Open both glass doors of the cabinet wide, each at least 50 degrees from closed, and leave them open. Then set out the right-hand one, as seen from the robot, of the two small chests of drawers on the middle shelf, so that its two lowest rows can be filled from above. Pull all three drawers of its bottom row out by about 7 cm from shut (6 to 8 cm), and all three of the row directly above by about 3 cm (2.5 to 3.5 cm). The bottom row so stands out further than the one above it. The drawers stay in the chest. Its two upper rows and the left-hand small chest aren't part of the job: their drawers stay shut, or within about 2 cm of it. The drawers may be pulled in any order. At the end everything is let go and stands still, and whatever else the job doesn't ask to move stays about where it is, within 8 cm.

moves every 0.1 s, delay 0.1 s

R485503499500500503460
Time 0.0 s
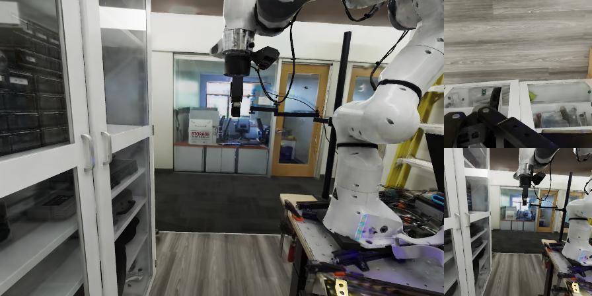C512 R510513394502600500497500400089e628431386

R470507499500499506460
R457510498500499508460
R465509498500499506460
R461509496500499506464
R457508495500499507473
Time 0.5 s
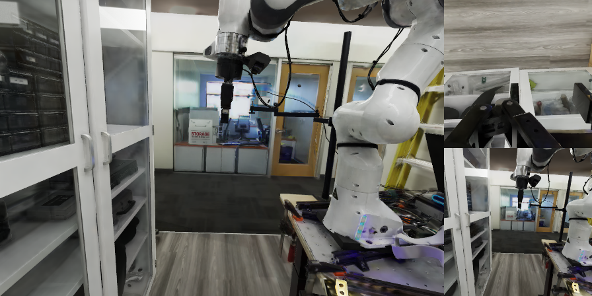C512 R501516394495600500497500400053e623430386

R450508495499499509483
R461506495499499506493
R460507495499499506500
R456507494499499508500
R450508494499499509500
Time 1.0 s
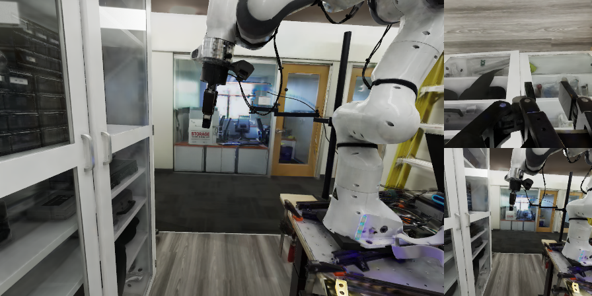C512 R488519394487599501498501400031e614428387

R461506494499499507500
R460507494499499507500
R456507494498499508500
R450508494498499509500
R461506494498499506500
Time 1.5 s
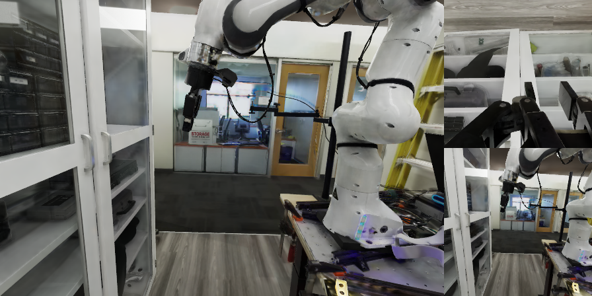C512 R474522393477597501499501400031e604427387

R459508494498499507500
R455508494498498508500
R449508494499498509500
R461507494499498507500
R458508494499498507500
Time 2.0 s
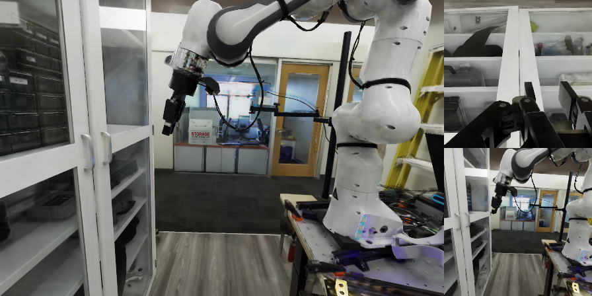C512 R460525393468595501499501400031e593427388

R455507495499498508500
R449508495499498509500
R460506495499498507500
R458508495499498507500
R455508495499498508500
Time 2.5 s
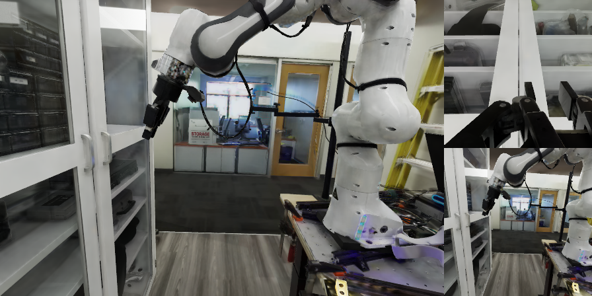C512 R446528392460592501500501400031e582429388

R452507495499498509500
R460507495498498507500
R463507496499498506500
R467505496499498506500
R470503496499498506500
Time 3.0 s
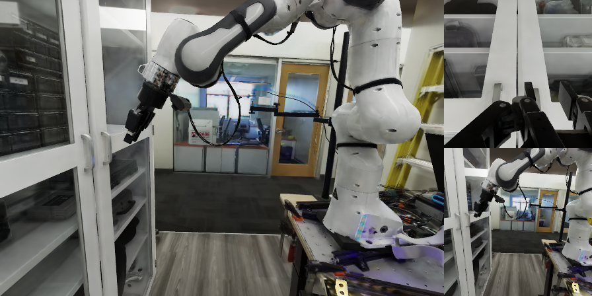C512 R433532391453588500501500400031e572433388

R473502496499498505500
R477502497499498505500
R480501497499498504500
R482501498500498504500
R484500498500498504500
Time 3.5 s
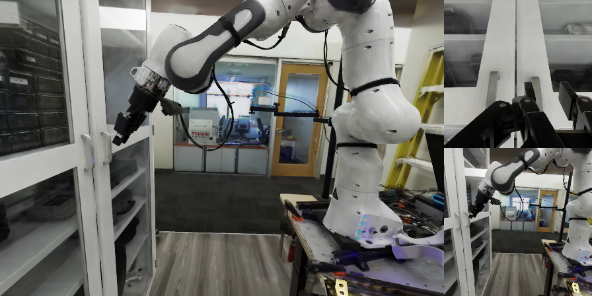C512 R426533391449586499501500400031e566435388

R484500498500498504500
R485500498500498503500
R488500498
R491499498
R493499498
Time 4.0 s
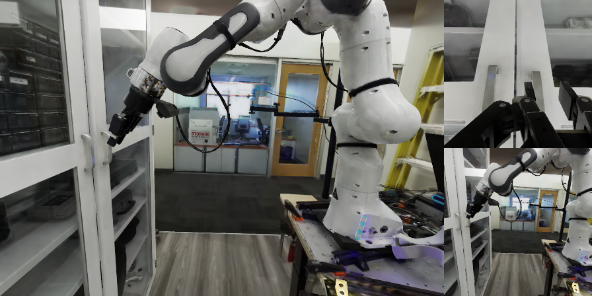C512 R423534390447585499502500400031e564437388

R494498498
R495498498
R495498498
R496499499
R497500499
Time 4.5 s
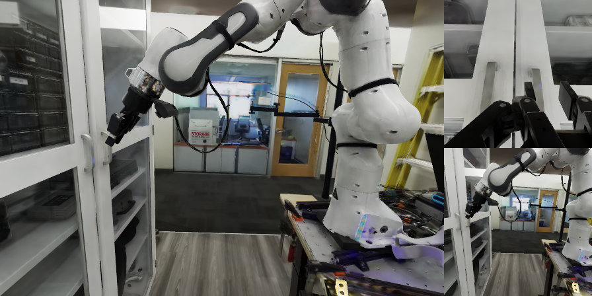C512 R422533390446584499503501400031e563437388

hold
hold
hold
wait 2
R488507501500501498500
R476515501500501496500
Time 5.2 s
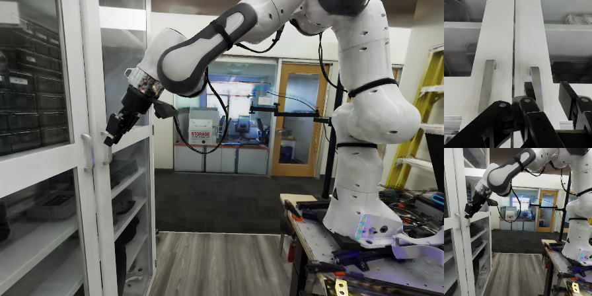C512 R421533390446584498503500400031e562438388

R477515501500501496500
R473518501500501496500
R471517500500501497500
R473514500
R476511500
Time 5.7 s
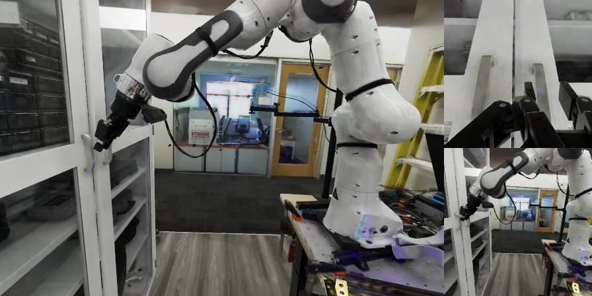C512 R413538390447585498503500400031e554442389

R482508500
R487506500
R493504500500501498469
R497502500501501498469
R499501500501501498471
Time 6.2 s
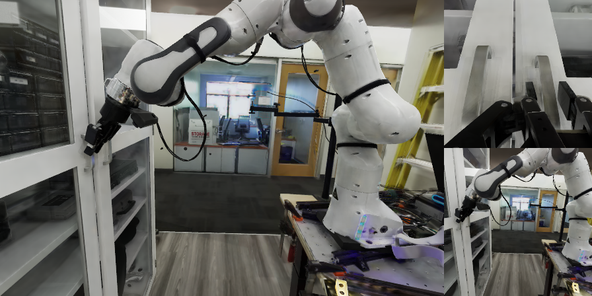C512 R406541390447585498503500400029e549447389

R501501500501501498481
R501501502501502498486
R501501502501502498486
R507501502501503498486
R513501502501503498490
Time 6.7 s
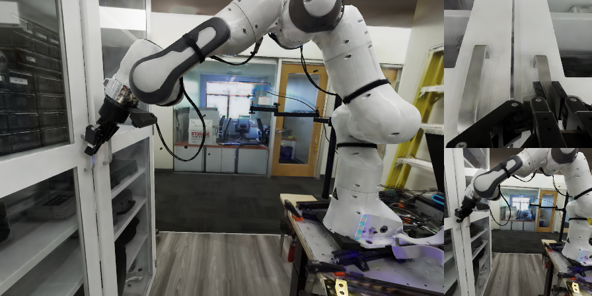C512 R406541389448585498503500400014e549447389

R528501501500505498490
R543501500500507498490
R542501500500506498490
R552501498500507499490
R559501497500507499490
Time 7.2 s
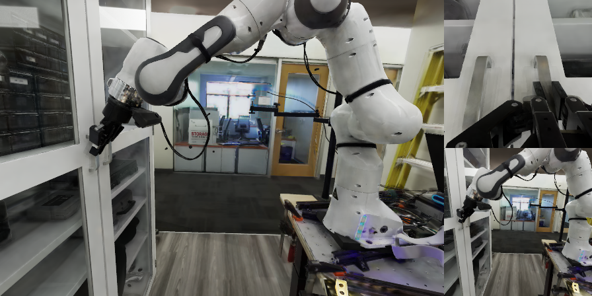C512 R411541389449586501498500400014e552445387

R565501495500507499490
R557501496500505499490
R560500494500505499490
R561500492500505499490
R564500490500506500490
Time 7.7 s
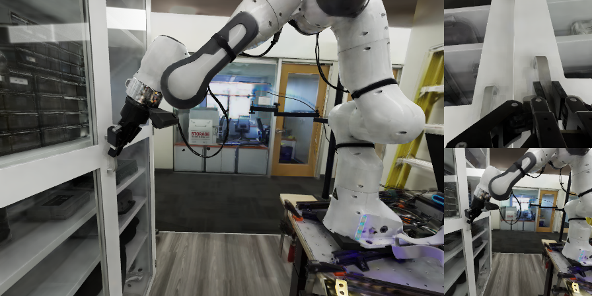C512 R425541388450586505490500401014e561438385

R555500491500504500490
R557500489500504500490
R559500487499504500490
R562500485499505500490
R553500487499503500490
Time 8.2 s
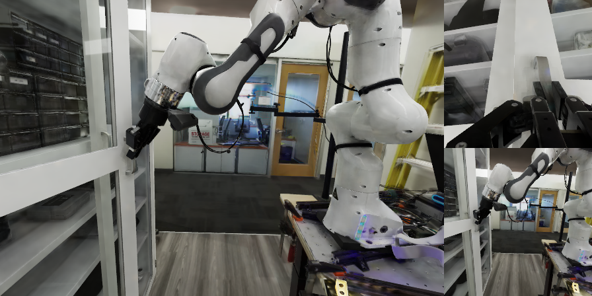C512 R439541385451587510481501402014e572433385

R555500485499504500490
R557499483499504500490
R561499480499505499490
R553499483499503499490
R555499480499504499490
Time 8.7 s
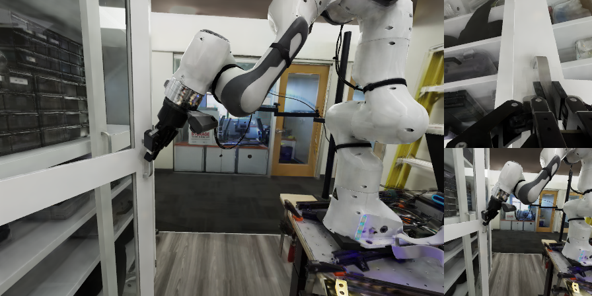C512 R453541381451586513474500403014e582429387

R556499478500504499490
R559499476500505499490
R550499479500503499490
R551499477500503500490
R551499475500503500490
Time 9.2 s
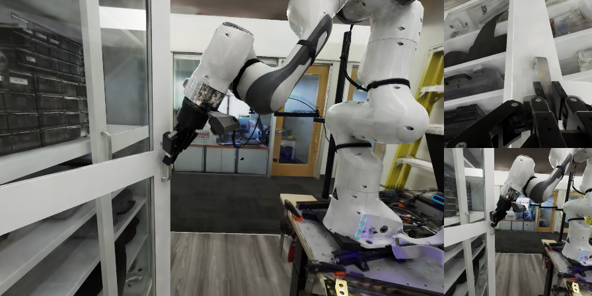C512 R468541375454587516466500406015e594427389

R554499473500504500490
R545499477
R547499474500502501490
R547499472500503501490
R550499469500504500490
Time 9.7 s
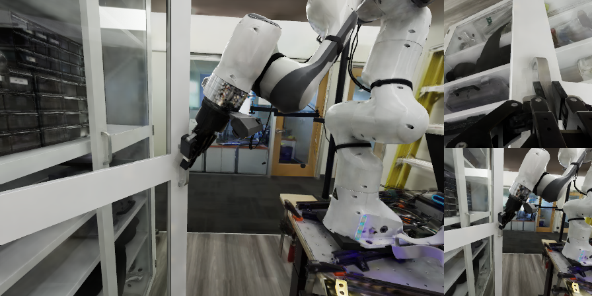C512 R479541368456588519461500408015e603427389

R543499474
R544499471499503500490
R544499469499504500490
R546499466499505500490
R539499471499503500490
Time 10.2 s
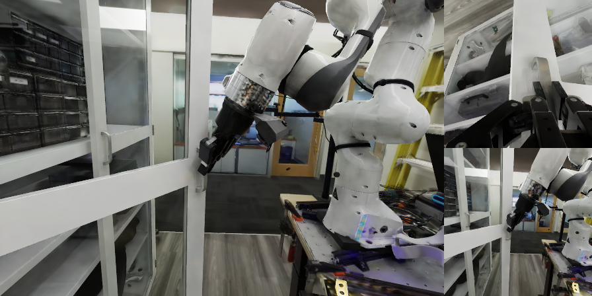C512 R493541359458588523453501412015e611427390

R539499469499503501490
R539499467499503501490
R541499464499504500490
R534499470498503500490
R535499468498503500490
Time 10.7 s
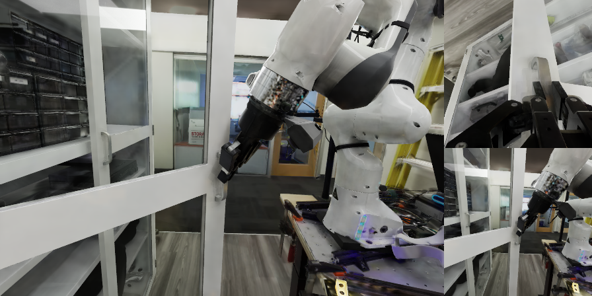C512 R504541348460588526447501415015e616428390

R534499467499504500490
R534499466499505500490
R529499471499504500490
R526499473500503500490
R522499478500503499490
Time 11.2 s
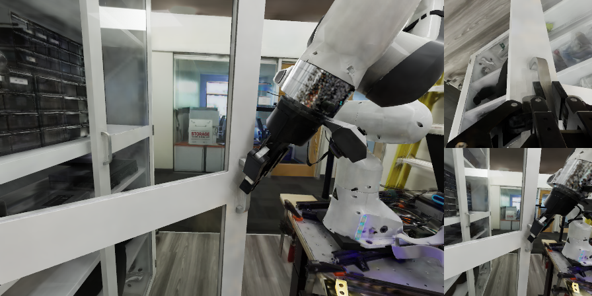C512 R515541336461588527442499418015e618428389

R518499482501503499490
R516499486501503499490
R514499488
R512499491
R511499492501501499490
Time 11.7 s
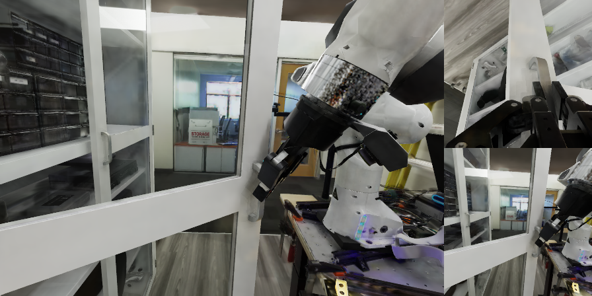C512 R519541330462588528439499421015e617428388

R511499492
R511499492500502499490
R512499491
R511499492
R510499494
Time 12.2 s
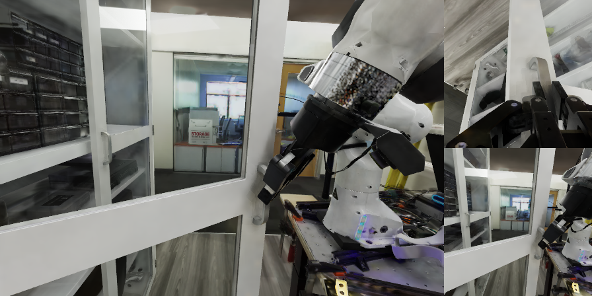C512 R521541327463588529438499422015e616428387

R508499496
R507499498
R507499498
R506499499
R506499500
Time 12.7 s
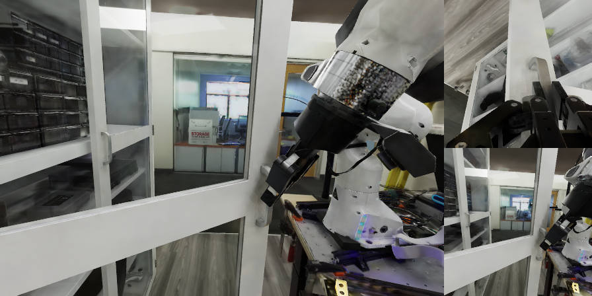C512 R522541326463588529437499422015e616428387

R504499502
R504499503
R503499504
R503499504
R503499504502500500516
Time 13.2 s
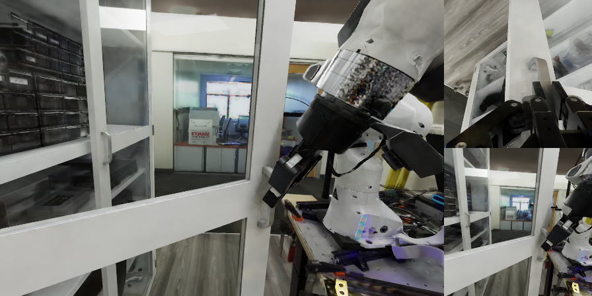C512 R522541325463589528437499422015e616428387

R503499504502500500516
R503498504502500500516
R502499503501500500509
R509495495
R516490487
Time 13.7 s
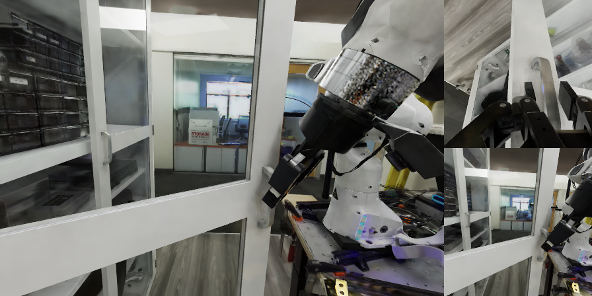C512 R523541325463588530437500422031e617428387

R528484489498496497500
R536480494496493495500
R529483501496493495500
R528484515495489494500
R528487527494487492500
